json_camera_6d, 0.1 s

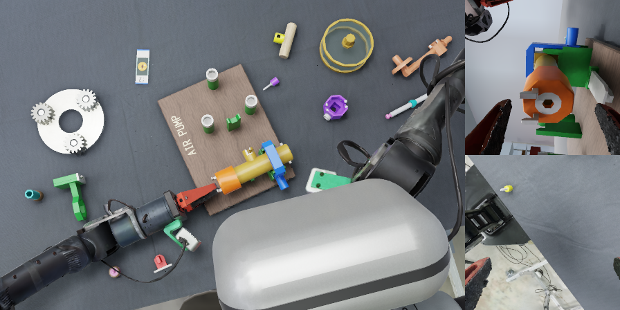R 202 93 861, -6 30 95, 35 -89 30, 91. L -41 64 970, 91 -41 3, 5 19 98, 63. Camera 1037, 0 -17 -98
{"right": {"position": [0.202, 0.093, 0.861], "rotation": [-0.935, -0.351, 0.055, 0.350, -0.886, 0.303], "gripper": 0.091}, "left": {"position": [-0.041, 0.064, 0.970], "rotation": [0.411, 0.892, -0.189, 0.050, 0.185, 0.981], "gripper": 0.063}}

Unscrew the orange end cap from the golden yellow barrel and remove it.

{"right": {"position": [0.202, 0.093, 0.861], "rotation": [-0.935, -0.351, 0.055, 0.350, -0.886, 0.303], "gripper": 0.091}, "left": {"position": [-0.033, 0.059, 0.967], "rotation": [0.409, 0.894, -0.184, 0.058, 0.176, 0.983], "gripper": 0.063}}
